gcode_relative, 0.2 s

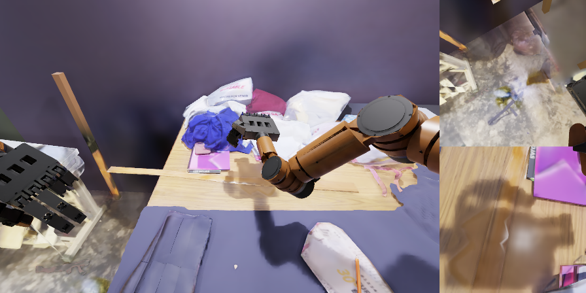R 762 -85 128, 13 36 -92, -82 56 11, 61, tips -95 -73 150, -111 -134 154, -87 -154 152, -37 -90 43, -19 -109 35. L 398 471 139, 2 11 -99, 22 -97 -11, 101, tips -97 62 158, -140 167 148, -116 190 146, -37 90 42, -18 109 35. Base. Camera 92 0 601, 80 -1 -60, -1 -100 0

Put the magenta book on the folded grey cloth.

T1 G91 G1 X-6.5 Y4.2 Z-12.5 A2.1 B4.6 C-2.7 S60.4
T2 G91 G1 X0.0 Y0.0 Z0.0 A0.0 B0.0 C0.0 S100.4
